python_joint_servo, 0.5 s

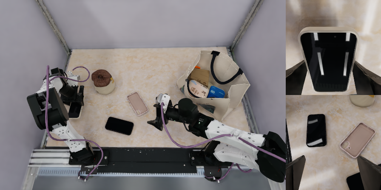R joints 50 58 25 18 -20 -6, 176 -18 171, 32 91 -26, 94 -33 -1, 86. L joints 23 102 68 -47 9 23, 296 419 48, 19 -9 -98, -3 -100 8, 75. Camera -163 -5 955, 49 4 -87, 1 -100 -4
right.servo_j([0.868, 1.007, 0.437, 0.307, -0.350, -0.105])
right.gripper.move(0.086)
left.servo_j([0.402, 1.786, 1.187, -0.821, 0.150, 0.405])
left.gripper.move(0.075)

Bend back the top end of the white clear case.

left.servo_j([0.403, 1.820, 1.152, -0.724, 0.082, 0.366])
left.gripper.move(0.060)
